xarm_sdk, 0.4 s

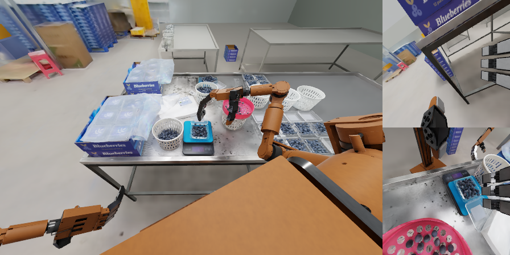R 453 -382 187, -61 9 -79, -79 3 61, 112, tips -130 -32 146, -222 -159 110, -199 -190 107, -171 -216 95. L 451 383 -80, 91 30 -27, 31 -95 0, 121, tips -132 38 143, -216 178 107, -192 209 104, -161 233 93. Base. Head -26 49. Camera 81 -24 676, 60 -29 -75, -43 -90 0
right.set_servo_cartesian([453.4, -381.9, 187.0, 142.3, 2.8, -94.7])
right.set_gripper_position(837)
right.move_thumb(-129.6, -31.8, 146.3)
right.move_index(-222.1, -158.8, 110.1)
right.move_middle(-198.7, -190.4, 106.9)
right.move_ring(-171.0, -216.2, 94.6)
left.set_servo_cartesian([450.7, 383.3, -79.6, 179.2, -74.1, 19.1])
left.set_gripper_position(850)
left.move_thumb(-131.5, 37.7, 143.2)
left.move_index(-216.2, 177.7, 106.7)
left.move_middle(-191.8, 209.0, 104.1)
left.move_ring(-161.2, 232.6, 93.4)
base.move(0.0, 0.0, 0.0)
head.move(-25.7, 48.7)

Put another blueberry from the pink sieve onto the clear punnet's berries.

right.set_servo_cartesian([454.7, -379.3, 156.3, 142.5, 2.6, -94.6])
right.set_gripper_position(834)
right.move_thumb(-129.3, -32.2, 146.1)
right.move_index(-221.7, -158.3, 109.7)
right.move_middle(-198.1, -189.7, 106.0)
right.move_ring(-170.9, -216.0, 93.8)
left.move_thumb(-131.5, 37.5, 143.3)
left.move_index(-215.7, 177.4, 107.2)
left.move_middle(-191.3, 208.6, 104.6)
left.move_ring(-161.2, 232.6, 93.5)
head.move(-25.7, 48.5)
